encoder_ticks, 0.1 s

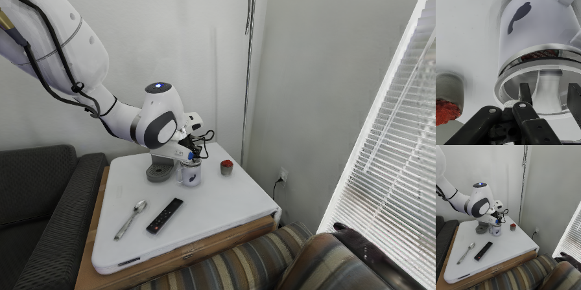R joints -7 53 12 -88 -9 167 -9, 803 59 119, 43 11 -89, -25 97 0, 37. Camera 338 -370 500, 76 48 -45, 55 -83 3
1964,2656,2189,1045,1942,3950,1944,37

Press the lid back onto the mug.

1964,2656,2189,1045,1942,3950,1944,37
